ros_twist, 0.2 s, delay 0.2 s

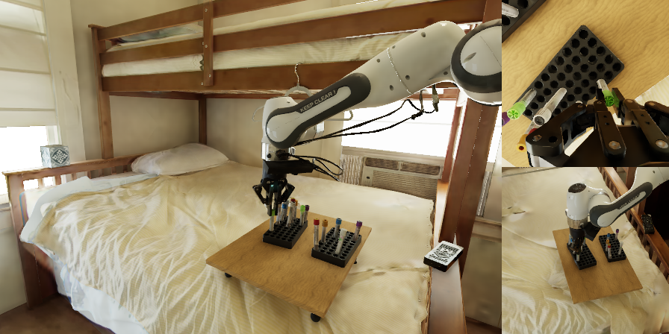R 710 -15 298, 0 0 -100, 47 88 0, 15. Camera 194 599 617, 69 -69 -22, -70 -71 3

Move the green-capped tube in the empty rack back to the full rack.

twist: {linear: {x: 0.000, y: 0.004, z: 0.003}, angular: {x: 0.00, y: 0.00, z: 0.00}}
gripper: {position: 0.034}
